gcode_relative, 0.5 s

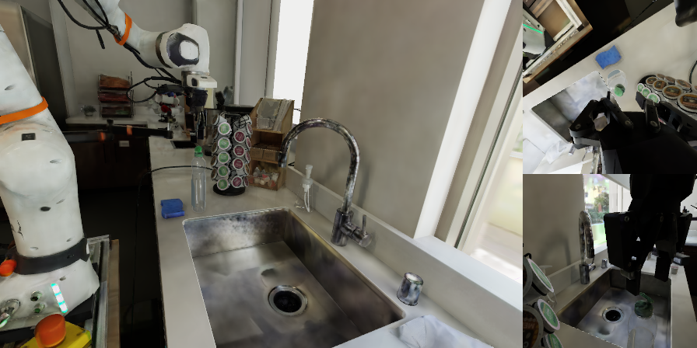R 375 272 266, 1 -1 -100, 56 83 0, 62. Camera 155 -610 452, 46 83 -32, 89 -46 7

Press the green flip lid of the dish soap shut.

G91 G1 X0.8 Y-0.3 Z-0.1 A0.0 B0.0 C0.0 S62.0
